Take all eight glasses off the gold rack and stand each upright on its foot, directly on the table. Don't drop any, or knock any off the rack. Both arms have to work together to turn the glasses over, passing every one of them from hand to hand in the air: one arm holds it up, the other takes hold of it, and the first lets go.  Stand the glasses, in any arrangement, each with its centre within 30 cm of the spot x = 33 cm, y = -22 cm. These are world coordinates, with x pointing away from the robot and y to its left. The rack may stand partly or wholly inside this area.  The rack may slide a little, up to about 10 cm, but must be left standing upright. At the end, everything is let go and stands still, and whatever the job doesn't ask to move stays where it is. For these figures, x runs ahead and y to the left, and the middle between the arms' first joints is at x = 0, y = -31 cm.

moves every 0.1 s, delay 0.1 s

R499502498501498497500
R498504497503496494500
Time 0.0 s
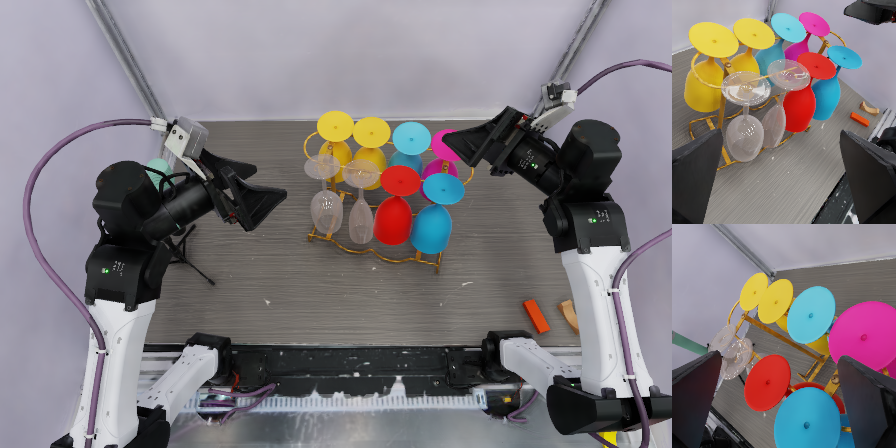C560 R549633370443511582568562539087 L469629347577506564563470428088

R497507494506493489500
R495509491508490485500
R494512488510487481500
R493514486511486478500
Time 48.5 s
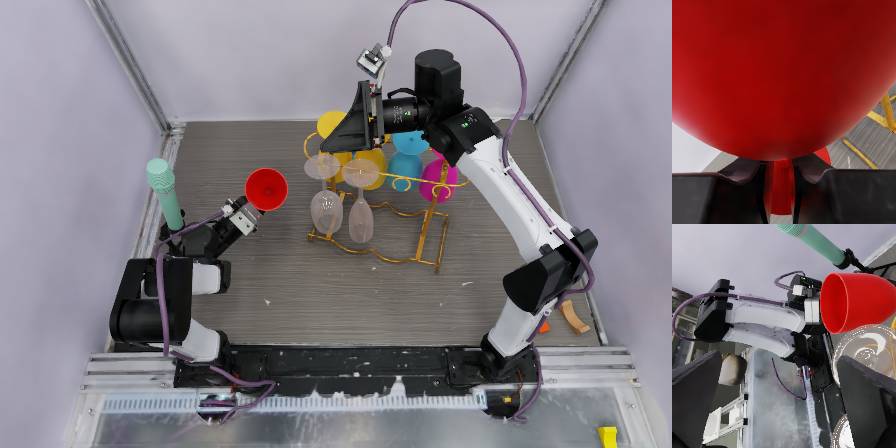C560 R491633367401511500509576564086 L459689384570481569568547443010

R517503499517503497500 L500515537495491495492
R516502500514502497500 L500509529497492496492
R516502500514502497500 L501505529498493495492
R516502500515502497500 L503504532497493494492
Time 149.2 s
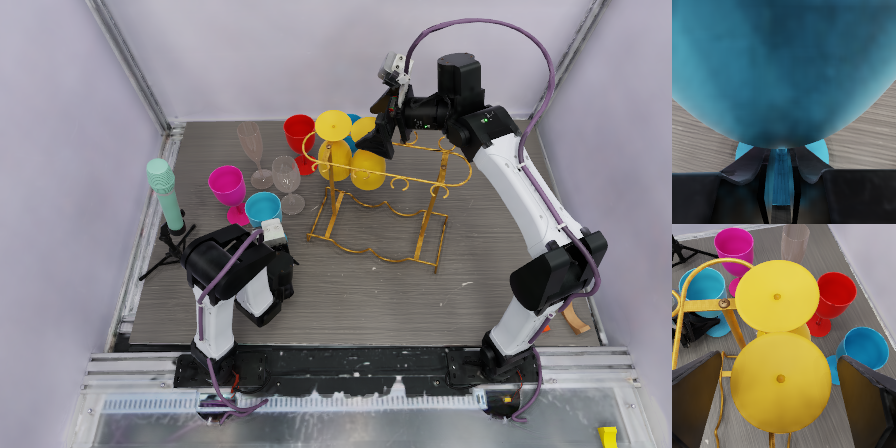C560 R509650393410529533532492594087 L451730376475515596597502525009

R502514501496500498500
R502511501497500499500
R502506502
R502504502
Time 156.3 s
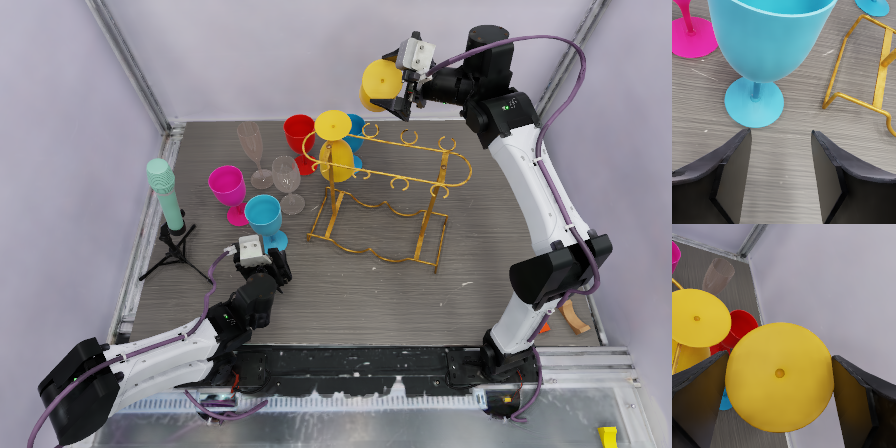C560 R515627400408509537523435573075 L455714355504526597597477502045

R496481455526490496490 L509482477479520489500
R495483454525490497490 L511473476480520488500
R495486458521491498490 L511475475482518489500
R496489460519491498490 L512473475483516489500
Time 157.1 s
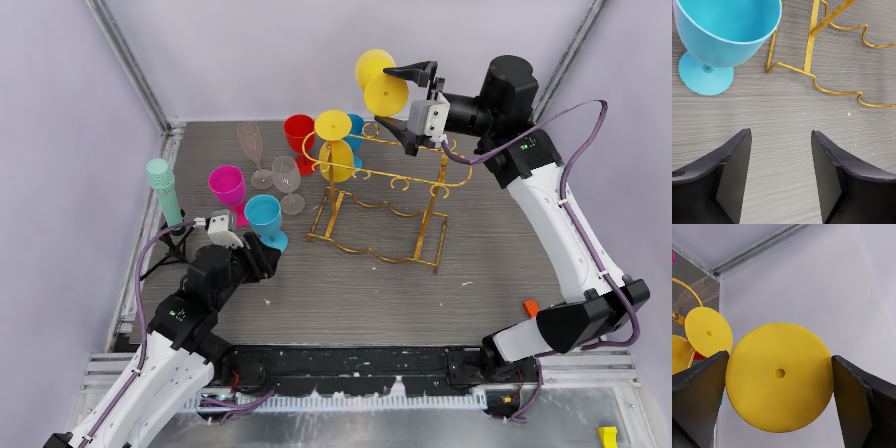C560 R514621380404502527511412545075 L458693347535542584587452488045

R497500467512493499490 L516471483489510488500
R496504463513492499490 L518460484489510486500
R496503467510493499490 L514463488493507488500
R497503466511493500490 L517463488493508487500
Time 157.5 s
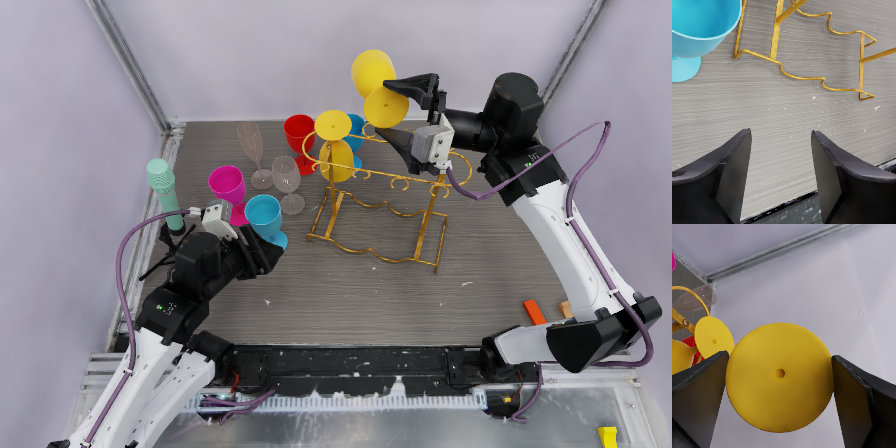C560 R513621372402500522508407536075 L462684345545544578580442486045

R497504465511493500490 L520464487492509487500
R496510462511493500490 L523456488492509485500
R496507468509494500490 L519462491494507487500
R496507468510494500490 L521463491494507487500
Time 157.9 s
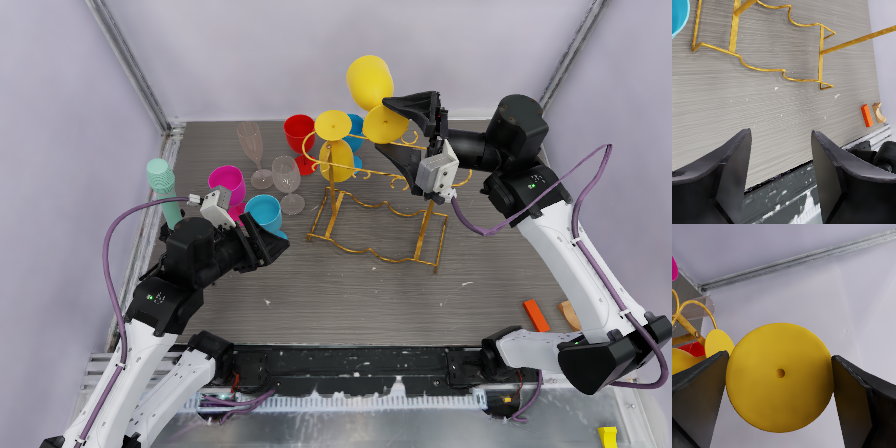C560 R513623364401498517506404527075 L467674343555542572572433485045

R497509469510494500490 L523462490493508486500
R497515466510493500490 L527455491493509484500
R497512471508494500490 L524462492495508487500
R497511471509494501490 L526463491495508486500
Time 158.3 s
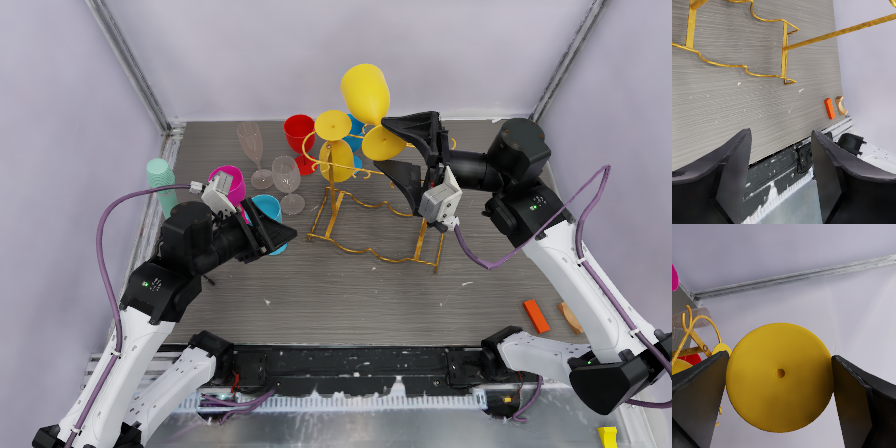C560 R512625355401496512506402518075 L473665343563540566563424486045

R497511471509494501490 L528460492495509485500
R497517468509493500490 L532452493495509483500
R497513474507494500490 L526457496498508486500
R498513475507494501490 L529457495498508485500
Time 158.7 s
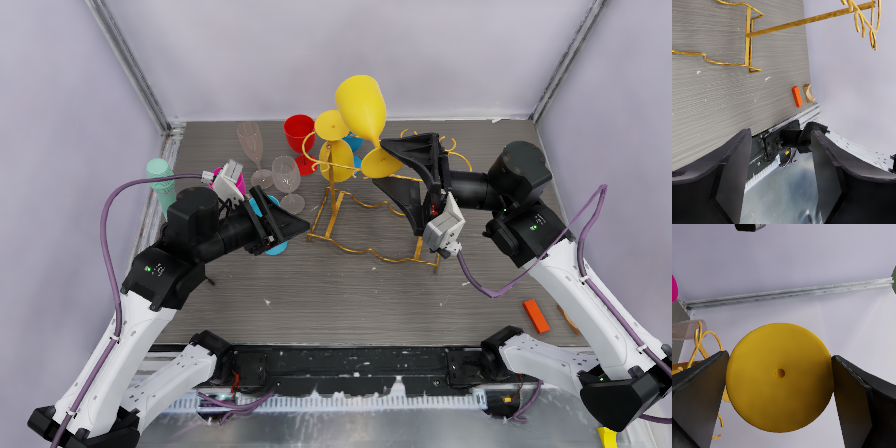C560 R512627348400494506506401509075 L481657342572537559553416488045

R498515475507495501490 L530456495498509484500
R497520472507494501490 L535449494498510481500
R497515478505495500490 L526457495499508485500
R498512480505496501490 L526459494499508485500
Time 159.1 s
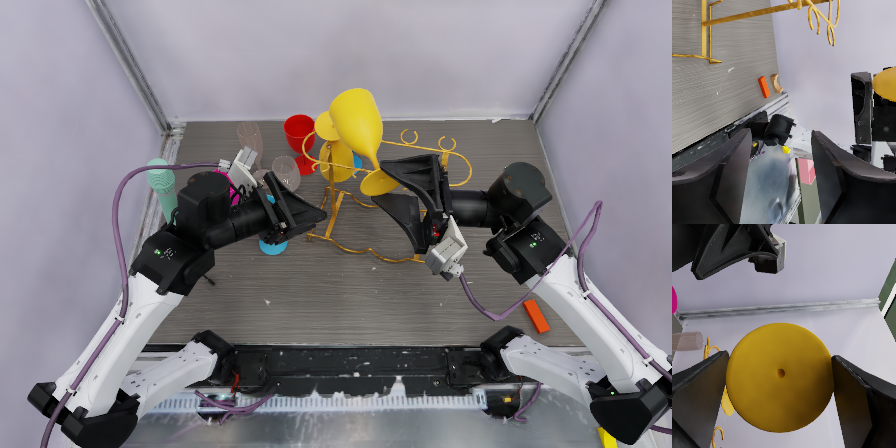C560 R511630340400492500508400502075 L490650343579531552542410490045

R498512483504496501490 L524461493500508485500
R498516483503496500490 L526459492500509485500
R498515485503497500490 L523459492501508485500
R499511489502498500490 L516464493502506488500
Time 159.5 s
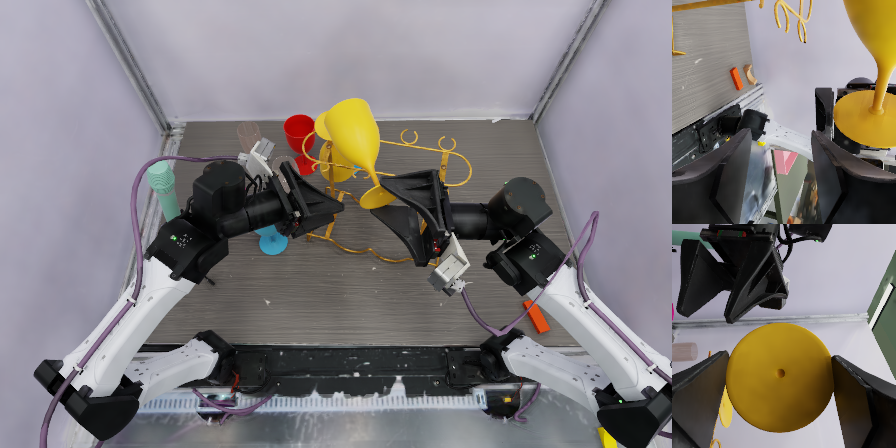C560 R511632336400491497509400497075 L497646343584526546534406492045

R499511491 L513468492502506490500
R499511493500499499490 L512470491502506491500
R498513494500499499490 L512471491502507492500
R498513495 L511474491502506492500
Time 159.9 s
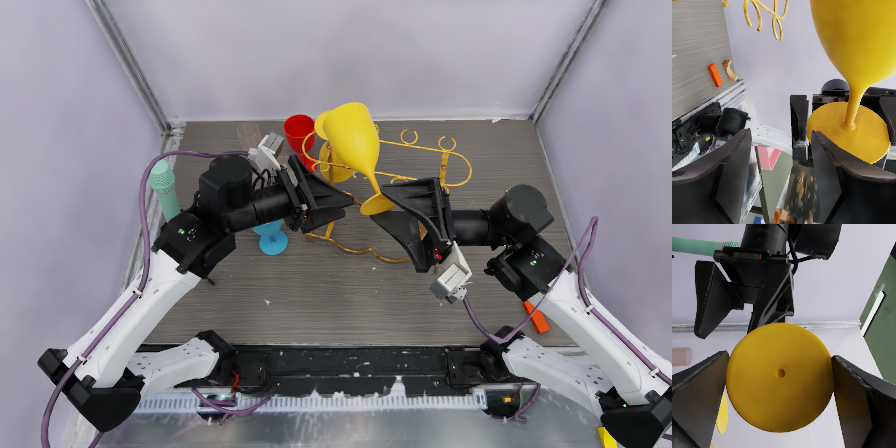C560 R511632333401490495510401495075 L501642343587522543528404493045

R498513495500499499490 L510475491503506492500
R498512496 L510475490503506492500
R499512496 L510475490503506493500
R499512496 L508477492502505494500
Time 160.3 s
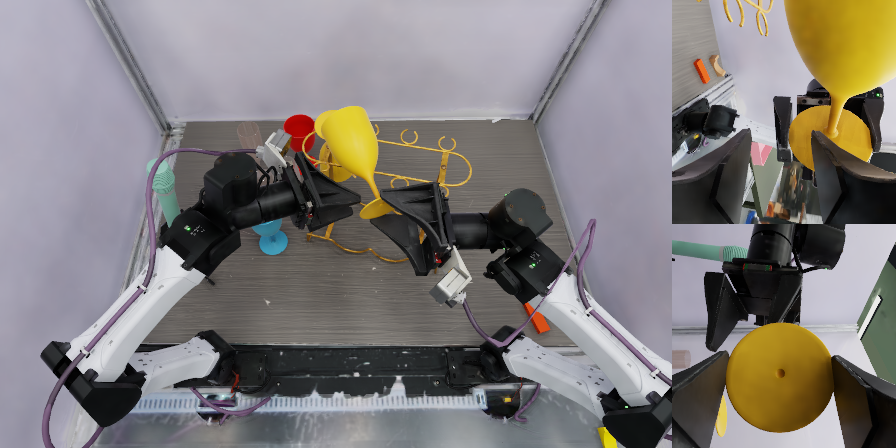C560 R511633332401490494511401493075 L504640342589519540524403493045

R499511497 L505479492503504495500
R499511499 L503479492503503495500
R498511500 L501479492504503495500
R498511501 L501480492504503496500
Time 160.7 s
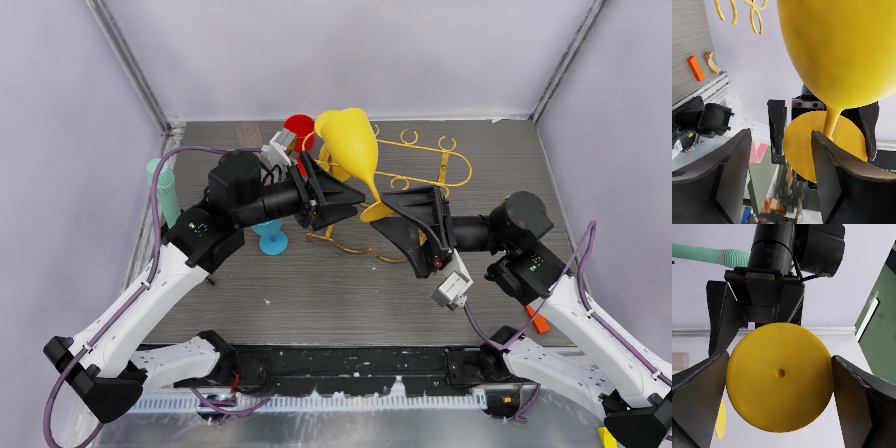C560 R511633331401490493511401492075 L505640342590519539523403494045

R498511501 L500481493504503496500
R499509501 L500483493503503496500
R500506501 L501489495502502497500
R500503500 L500495497
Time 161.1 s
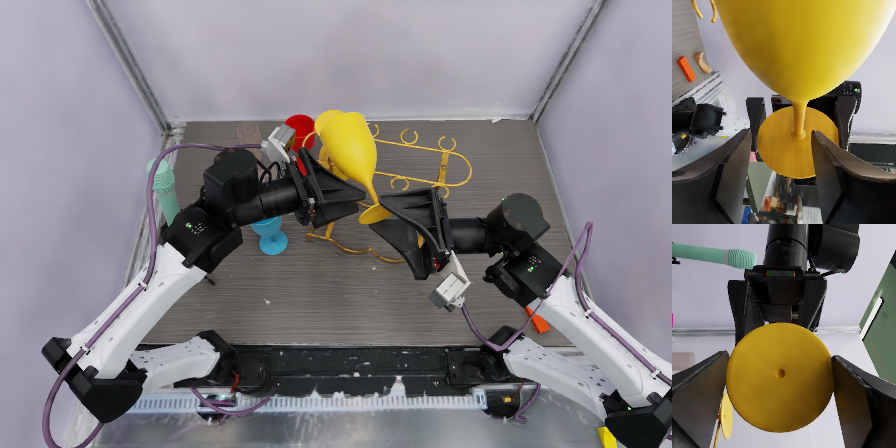C560 R511635331401490494510401494075 L505636341591515538520402491045

R500502500 L500498498
R500502500
R500502500
R500502500
R500502500
hold
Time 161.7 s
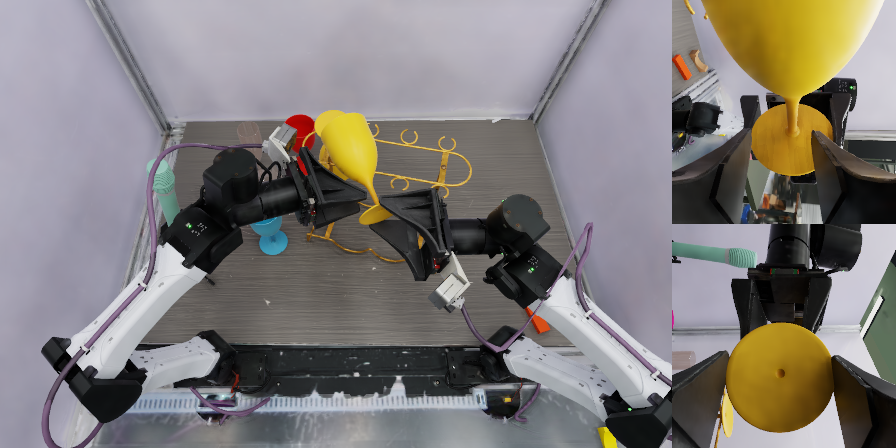C560 R511636331401491494510401494075 L505635341592514537519402491045

hold
hold
hold
hold
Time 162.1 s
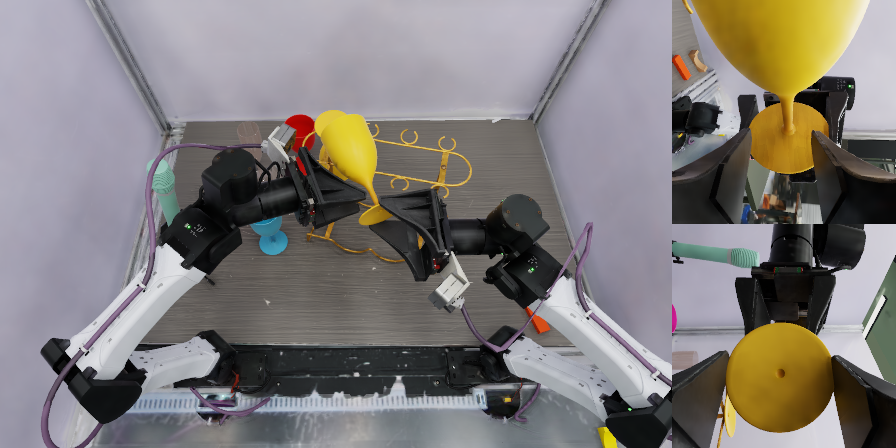C560 R511636331401491494509401495075 L505635340592514537519402490045

hold
L507500503500501501500
L512500504499502501500
L516500505499503502500
L513505506498502503500
L511508507498501503500
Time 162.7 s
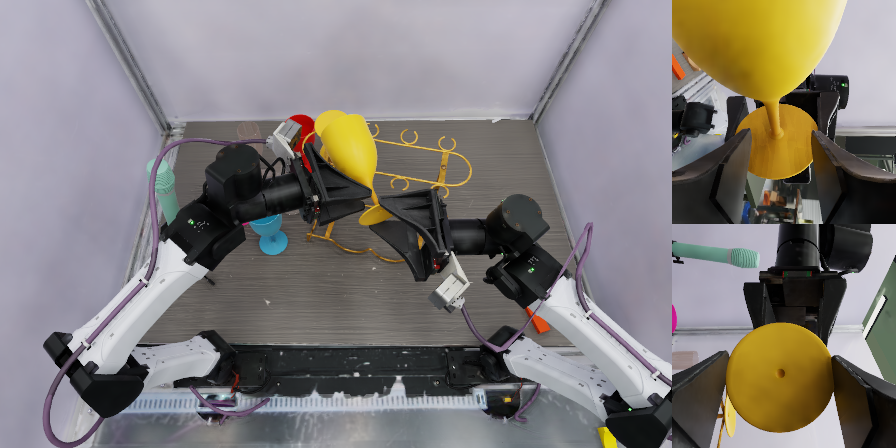C560 R511636331401491494509401495075 L508633341593513535518402489045

L509508505498501503500
L510507505498502502500
L512507505498502503500
L510508505498501503500
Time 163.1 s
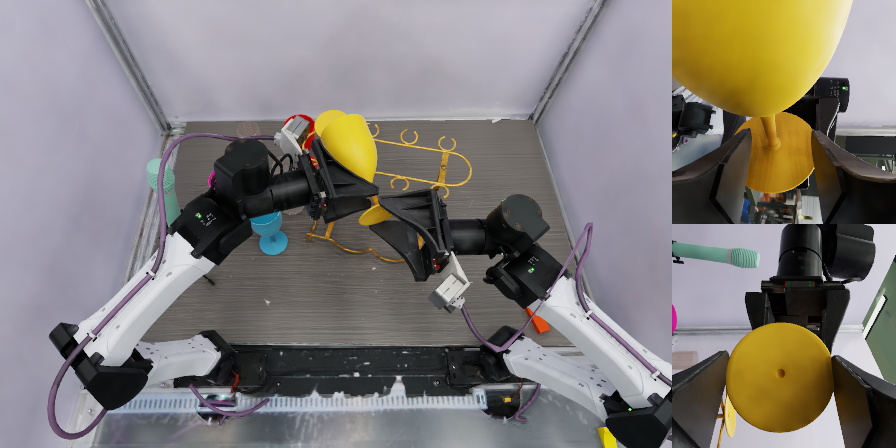C560 R511636331401491494509401495075 L511633341593514534519402490045

L509507504498501502500
L508508504498501502500
L506508504
L506507504
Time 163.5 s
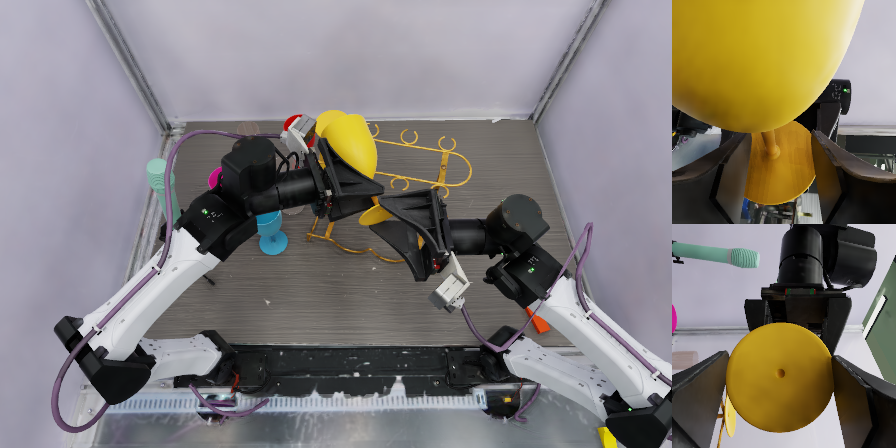C560 R511636331401491494509401495075 L512633341594515532519402490045

L504506504
L503506504
L503506504
L503507504
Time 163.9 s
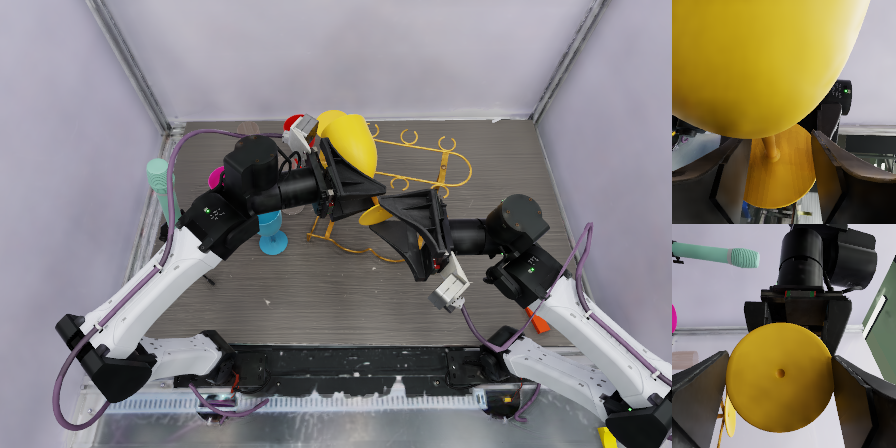C560 R511636331401491494509401495075 L513633341594515532519402490045

L503506504
L502504502
L500502501
hold
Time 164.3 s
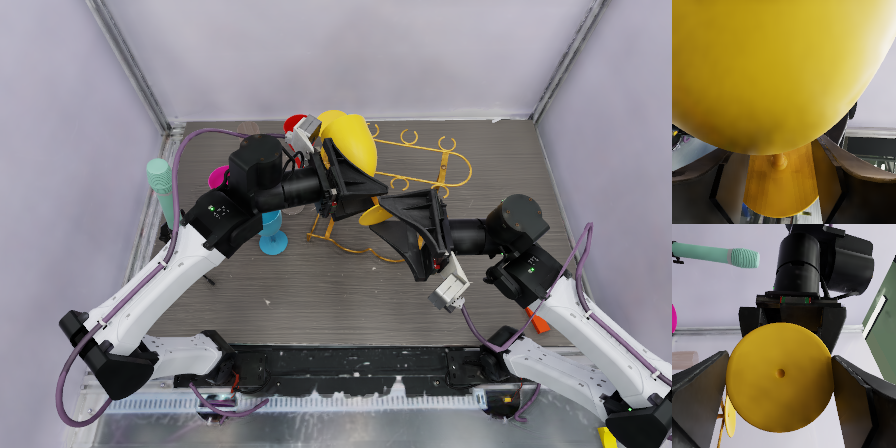C560 R511636331401491494509401495075 L514635342593516532520402491045

hold
L499500500500500501460
L499500500500500501460
L499500500500500501468
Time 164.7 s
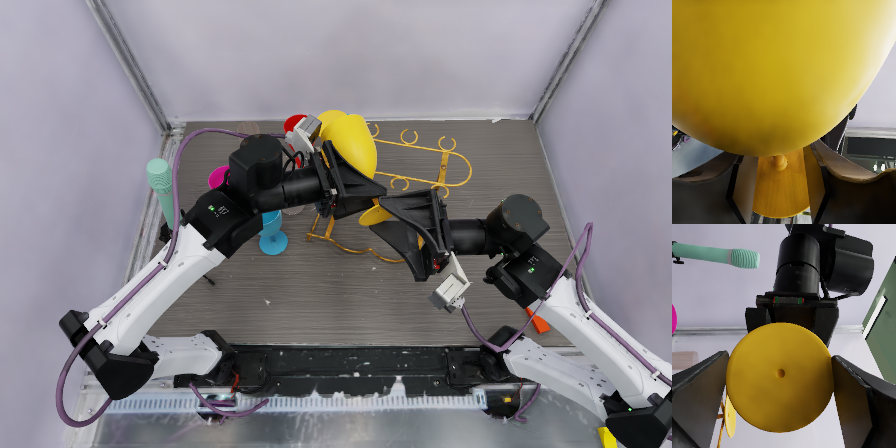C560 R511635331401490494510401493075 L514635342593517532521402492010

R499502501 L500499500501500500491
R499502501 L500499500501500500492
R499502501 L500499500501500500492
R499502501499499500514
R499502501499499500513
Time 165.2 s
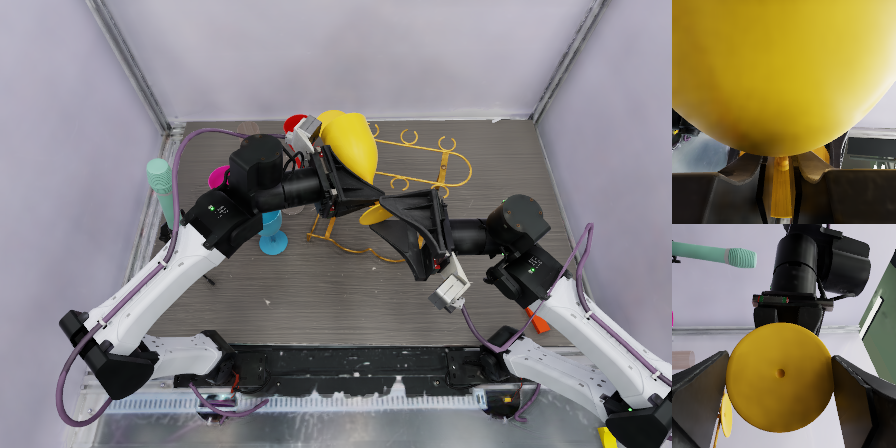C560 R511635331401490494510401493075 L514635342593517532521403492010

R499502501499499500512
hold
hold
hold
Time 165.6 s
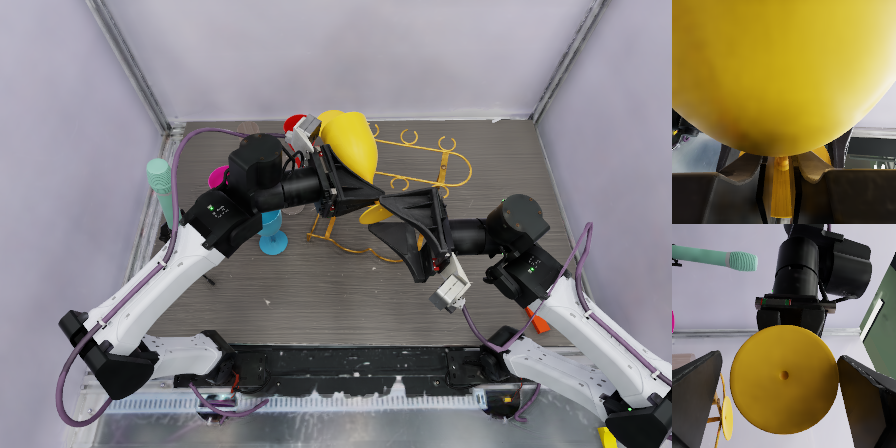C560 R511635331401491492510401494086 L514634342593517532520402491010

hold
R505502498501501500500 L499501502
R510502495502502501500 L498501504500499500492
R518503491504504502500 L488501502503499499492
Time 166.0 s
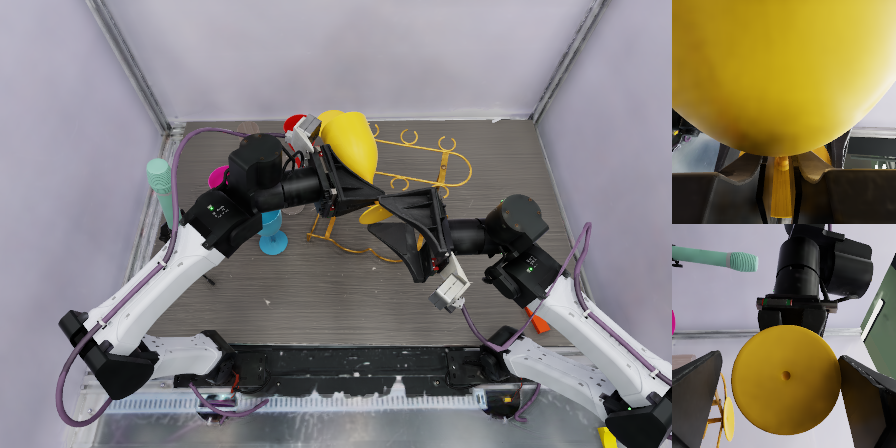C560 R511636331401490493510401494086 L514634342593517532521403491010

R525502487505506503500 L478501500507500499492
R519497493499507503500 L466506494512501498492
R511492502493507503500 L458510488517503498492
R500490517483508502500 L460518481522506498492
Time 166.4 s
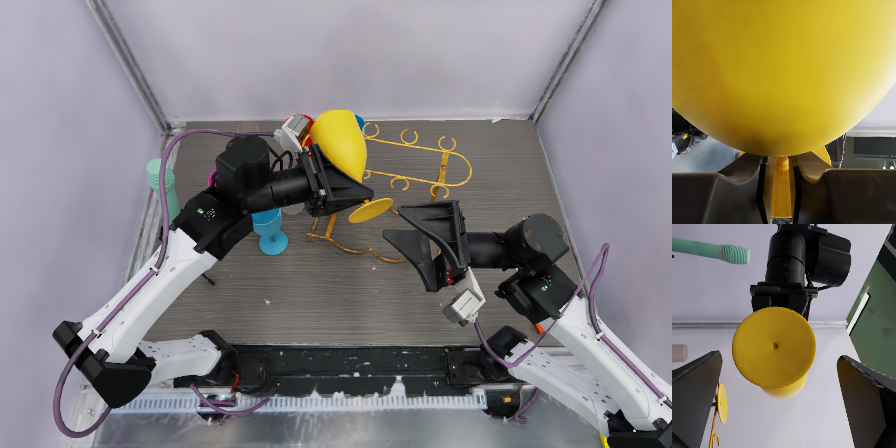C560 R518634326401486496515402489086 L505636342593514535521403484010

R493490529476510501500 L465523478525508499492
R494489524480509501500 L479521484520507500492
R493489525479509502500 L485527485520508501492
R493489527478509502500 L489532485522509502492
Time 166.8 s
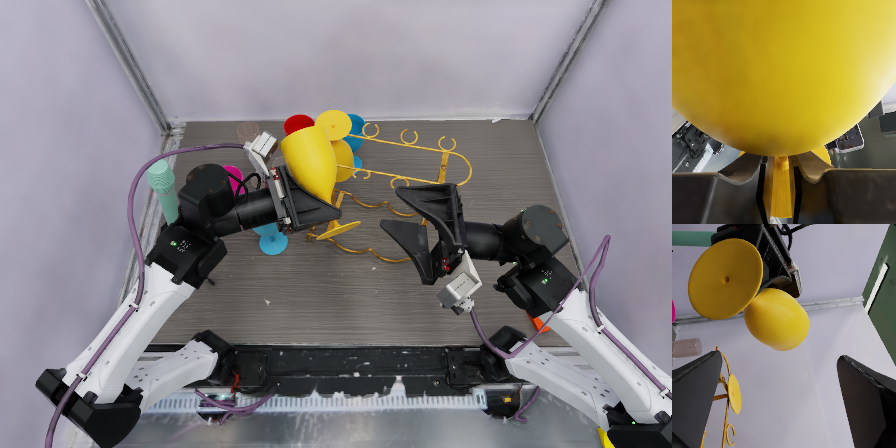C560 R515633334401486506515401507086 L496640337594506532518409463010

R493490524481508502500 L490534488518507502492
R493487525481508502500 L493537488519507503492
R491492527479508501500 L497537488521507503492
R492493526480508501500 L499539490519507503492
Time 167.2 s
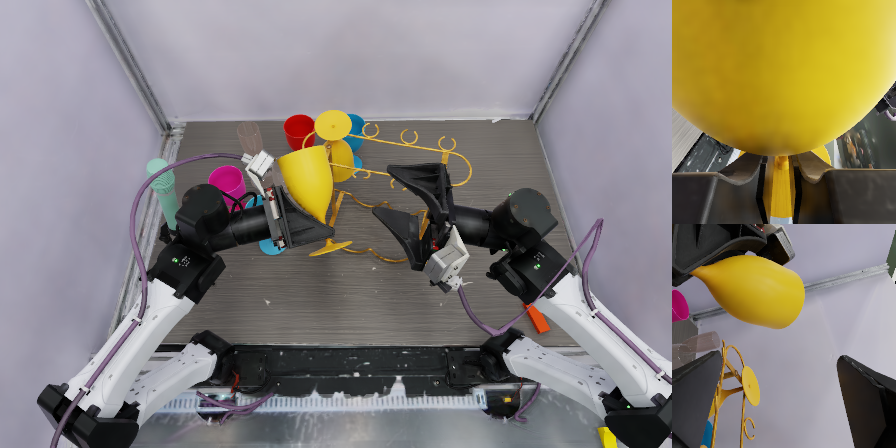C560 R512631342402487515516404525086 L494650333596503527518417447010

R493491525481508502500 L503544492518507504492
R493494525481508502500 L508544493519507504492
R492494526481508502500 L510545494518507504492
R491496527481508502500 L514547494518508504492
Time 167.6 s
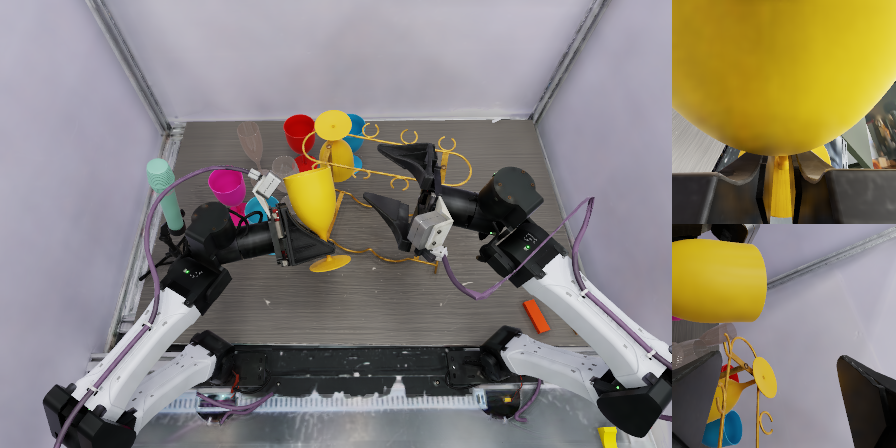C560 R508630350403489524520410540086 L495663331597504522518427434010

R492497526481508502500 L517545497519508504492
R492497526482507502500 L519547500519508504492
R495496518486506502500 L515537501514506503492
R495497518487506502500 L516537502514506503492
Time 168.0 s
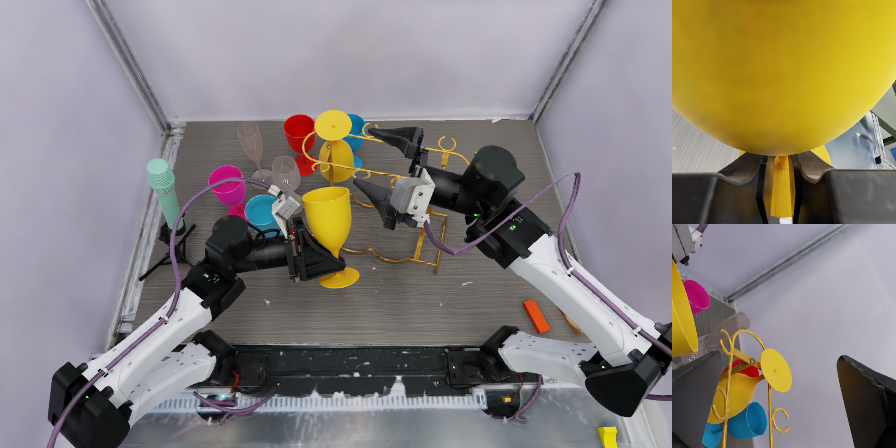C560 R505631359405493531523419553086 L500675330599506514515440422010

R495498519486506502500 L518535501515506502492
R493497523484507502500 L523538499517508502492
R495497519487506502500 L518534499514506502492
R496500520487506502500 L518535501514505502492
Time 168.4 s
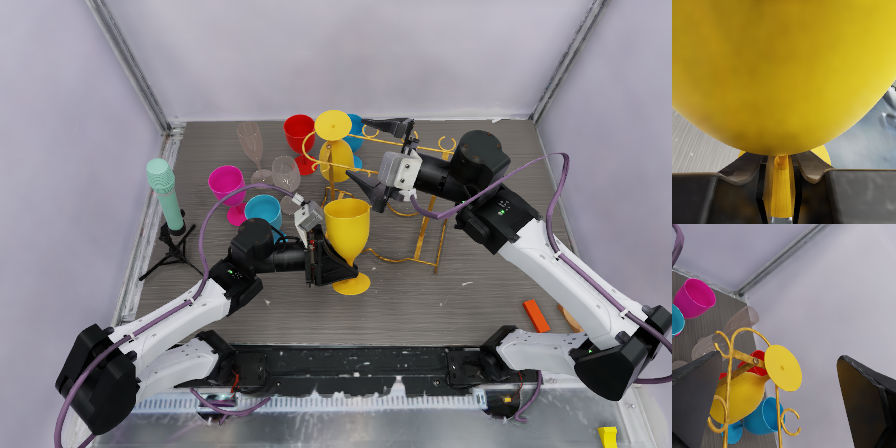C560 R502632365407496536527427563086 L507686330599509506510449415010

R496501520486506502500 L520532501516505500492
R494499524485507502500 L525537500517507500492
R496498519488506502500 L519534499513505501492
R498501520487507501500 L518532499514505500492
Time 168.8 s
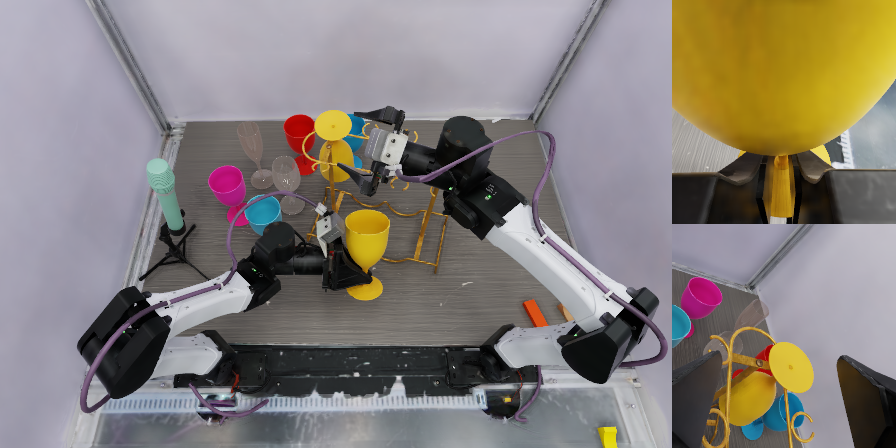C560 R499634371408501540531437571086 L514696331599511500505460408010

R498502520486507501500 L519529499516505498492
R497501524485508502500 L524534498517507498492
R498501520488507502500 L518529498513505499492
R498505519486507501500 L519524499514505497492
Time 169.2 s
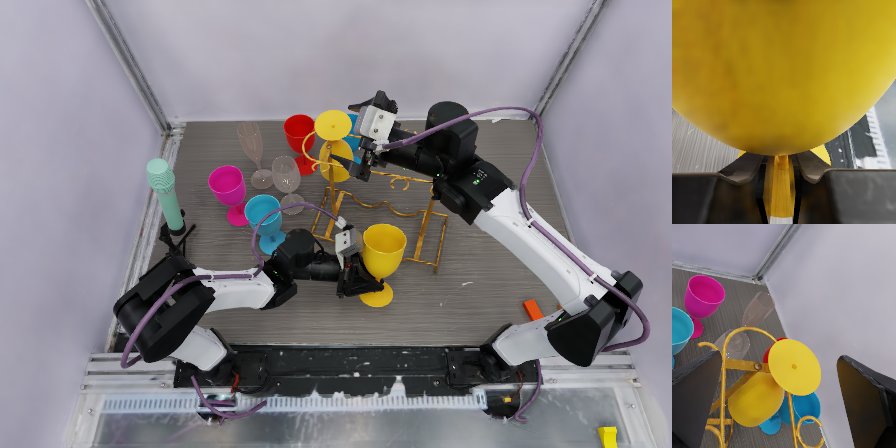C560 R496636377411505544535447577086 L521708330599514494499470404010

R498505520486507502500 L522518501517505494492
R497502523485508502500 L527524502518507494492
R496507525482509503500 L528529502517507494492
R496509524481509502500 L525523503516506493492
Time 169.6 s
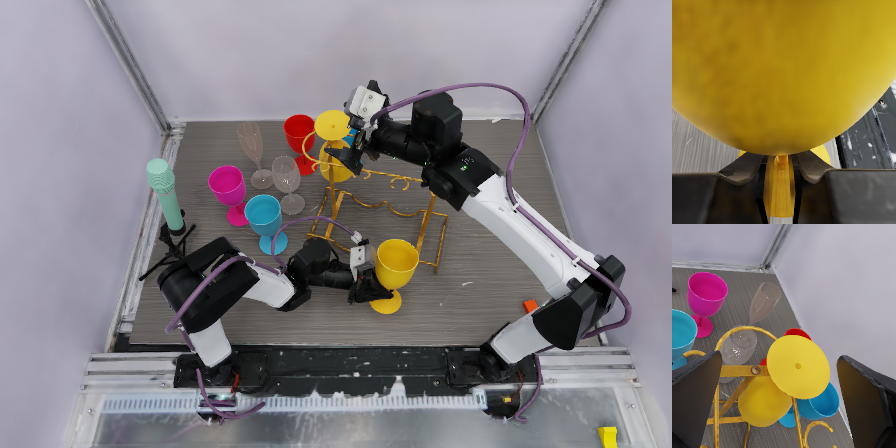C560 R494639384413511548540459582086 L528718331598515490493482402010

R497509521482508502500 L521516501515506492492
R501504514488506501500 L514505500512505493492
R502503512488506502500 L509503499509504494492
R502502512489507502500 L505504498507504495492
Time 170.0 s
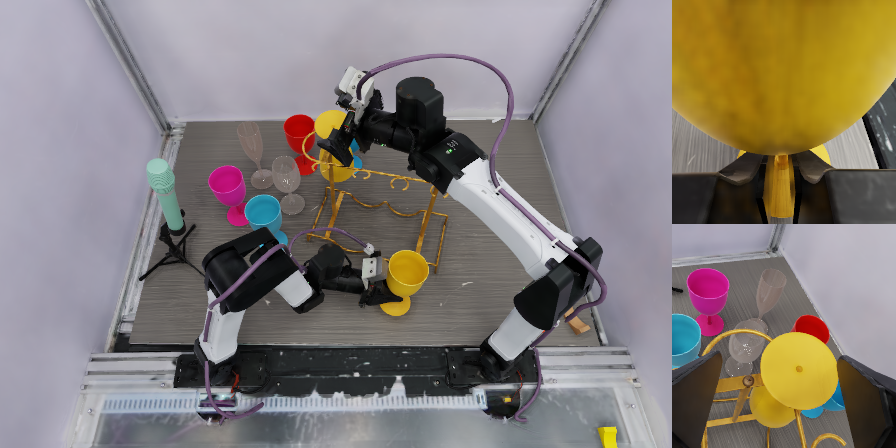C560 R492644390416518551546473585086 L533725332599512488489494401010

R500501513489507502500 L503509496505504497492
R500503513489506501500 L502512495503504498492
R502502509492505500500 L501506494502504498492
R504500507493504500500 L501502494501503498492
